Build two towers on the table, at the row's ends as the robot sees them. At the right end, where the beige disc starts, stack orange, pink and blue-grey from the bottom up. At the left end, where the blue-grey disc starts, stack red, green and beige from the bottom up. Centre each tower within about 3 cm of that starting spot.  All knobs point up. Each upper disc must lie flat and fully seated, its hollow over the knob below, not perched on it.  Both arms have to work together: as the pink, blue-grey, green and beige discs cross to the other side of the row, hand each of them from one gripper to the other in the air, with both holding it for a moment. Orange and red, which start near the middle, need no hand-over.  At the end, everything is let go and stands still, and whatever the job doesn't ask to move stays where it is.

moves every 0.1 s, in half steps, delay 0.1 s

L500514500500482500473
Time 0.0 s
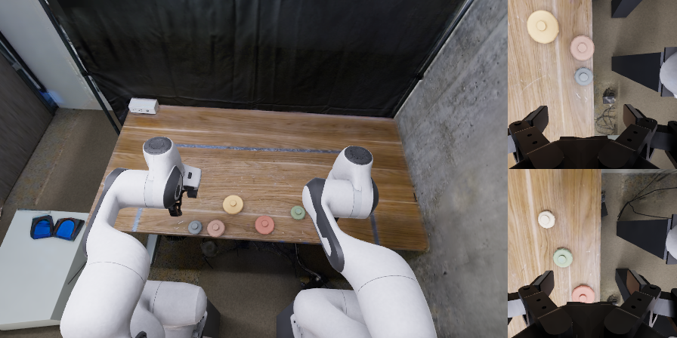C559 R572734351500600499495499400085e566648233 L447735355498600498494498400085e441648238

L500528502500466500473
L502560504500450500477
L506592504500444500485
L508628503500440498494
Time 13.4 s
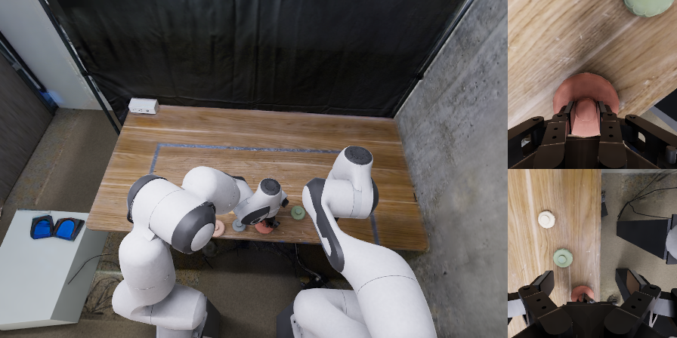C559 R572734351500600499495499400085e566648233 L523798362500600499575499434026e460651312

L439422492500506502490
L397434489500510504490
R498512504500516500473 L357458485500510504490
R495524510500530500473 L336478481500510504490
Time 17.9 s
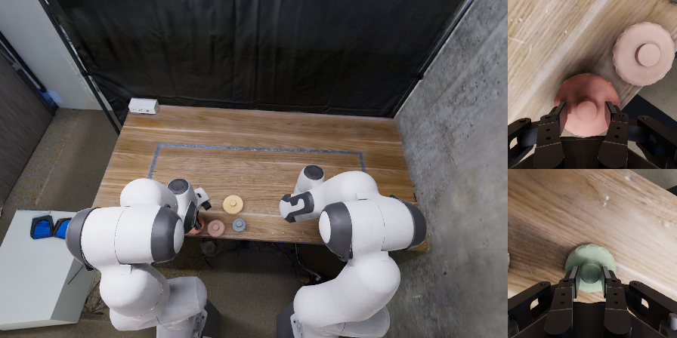C559 R559798377499600500408499461026e569647304 L447799361500600500562500421044e444643297

R500500496500500500475
R500500496
R500500496
R500500496
R500500496
R500486496 L500486496
R500472496 L500472496500502498500
R494440498 L512444497509504483500
R484412501 L526420498518508469500
R440406502 L572422503525514458540e517482395
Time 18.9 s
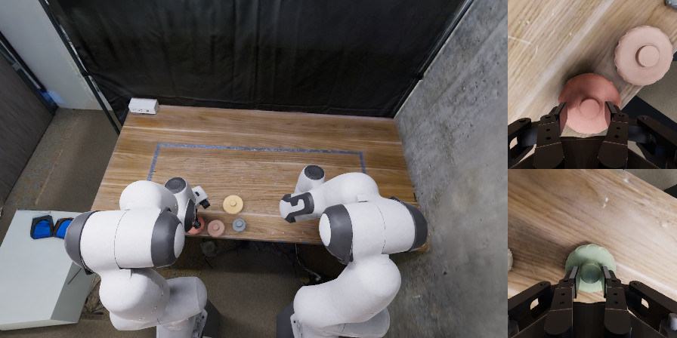C559 R559796377500600500407500462026e569646302 L447796363503600501563499422044e444642294

R398410505 L615432507529516452540e510488415
R366430505 L651450512531518448537
R350450508 L669468517533520448530
R358466509 L676480525533520446521
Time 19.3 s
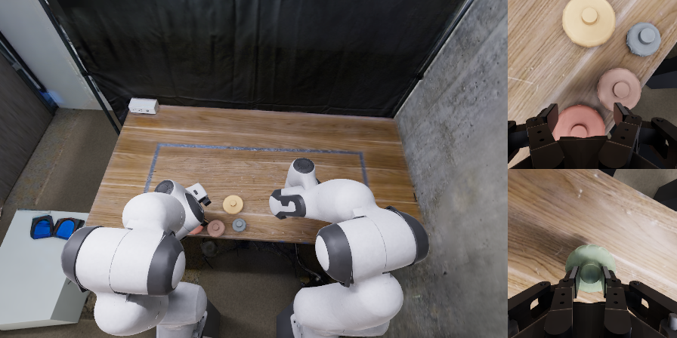C559 R546784377500600502408501461026e565643293 L460786365524596514559497419068e447640284

R375476512494502502490 L679484536533518446513
R399482515494502500490 L675488545533518446505
R415488518494502500490 L666494549533516448500
R435492518494502500490 L643502547531516452500
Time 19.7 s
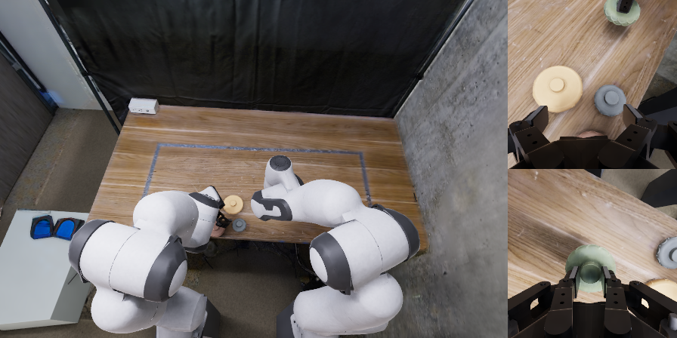C559 R527780377500600503408501461026e561643292 L485782367551582525551494414085e448641286

R449496517494500500490 L623506544531514454500
R467498516494500500490 L599508538531512454500
R481500513494500498490 L582510535531512454500
R489500513494500498490 L558510530529508458500
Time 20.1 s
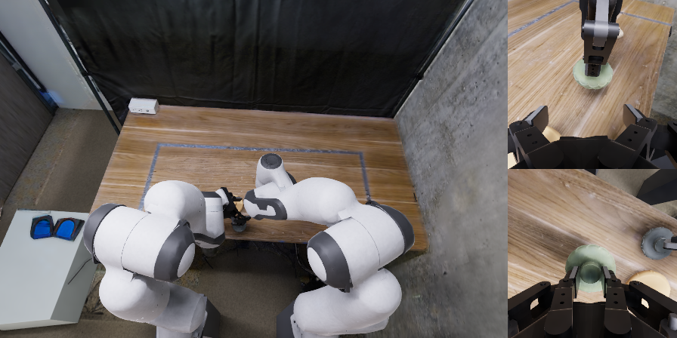C559 R521780378499600502408500461026e560644293 L505780371572562531543495410085e451643295

R491500511494500498490 L542510529528506462500
R491498511494500498490 L524512525520502475500
R491498511 L511512519513500487500
R491498511 L507510518508500493500
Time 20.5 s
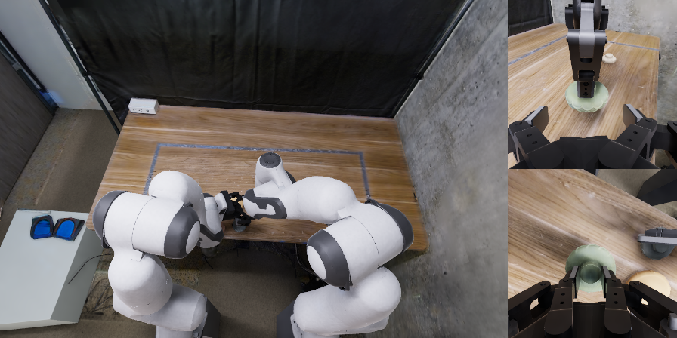C559 R520780378500600501408500461026e560644294 L511780373583544533538497408085e451646304

R494500506 L507504516506498498500
R498502504 L507502512506498498500
L505504510
R504500500 L504506506
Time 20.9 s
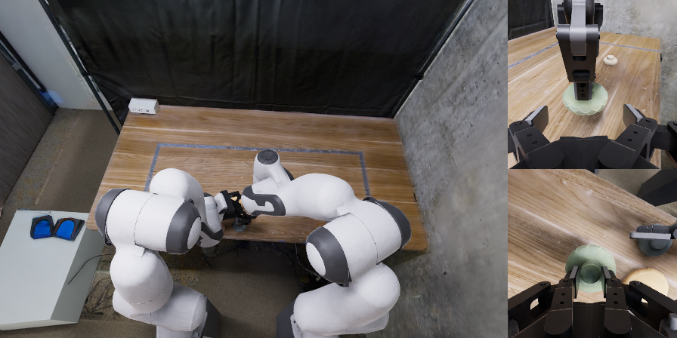C559 R519780380500600499408500461026e560644296 L511780374584543534538498408085e452646306

R504498498 L502506504
L502504504
hold
hold
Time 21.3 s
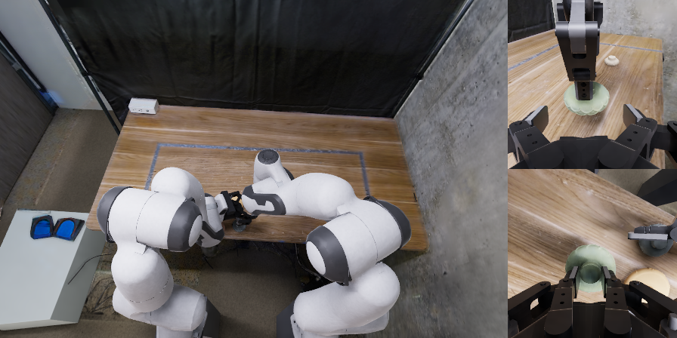C559 R519780380500600499408500461026e560645296 L512781375584542535539499408085e452647308

hold
hold
hold
hold
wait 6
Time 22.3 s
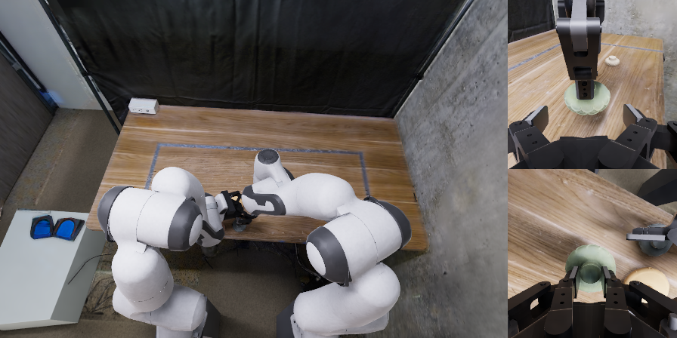C559 R519779380500600500408500461026e560644296 L512781375584542535539499408085e452647308

hold
hold
hold
hold
